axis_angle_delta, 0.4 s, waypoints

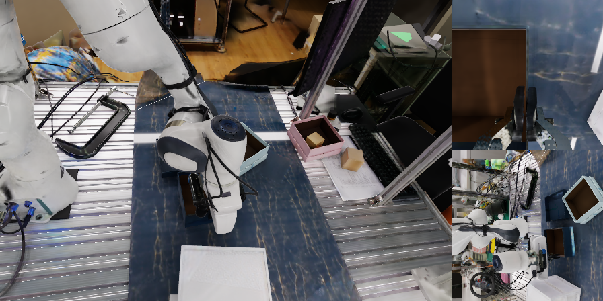R 445 -148 80, 1 -1 -100, 9 -100 1, 2. Camera 317 -508 773, 22 63 -74, 97 -17 15

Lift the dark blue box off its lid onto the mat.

position: 1.2 -0.6 -2.0; rotation: 0.50 0.18 0.85 0.9; gripper: 0.0
